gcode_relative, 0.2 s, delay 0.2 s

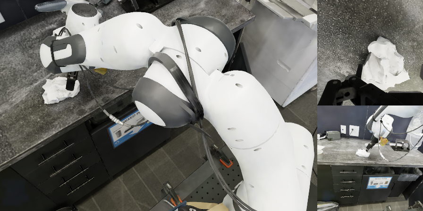R 706 192 90, 21 26 -94, -78 62 0, 88. Camera 6 334 942, 42 -32 -85, -61 -79 0

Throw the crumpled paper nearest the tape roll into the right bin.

G91 G1 X4.4 Y5.6 Z-16.7 A0.0 B0.0 C0.0 S87.7
